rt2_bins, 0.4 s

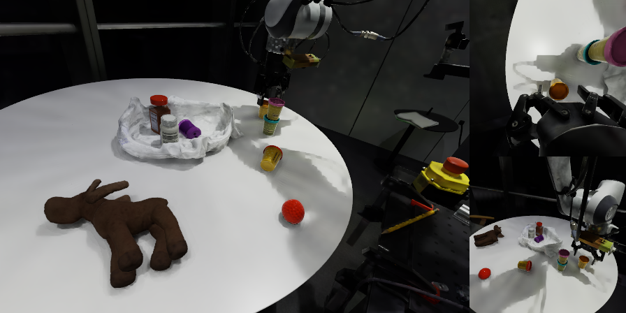R 637 -235 59, -3 0 -100, 20 98 0, 83. Camera 287 464 351, 45 -69 -57, -78 -61 13

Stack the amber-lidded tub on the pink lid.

0 128 128 127 128 128 128 0
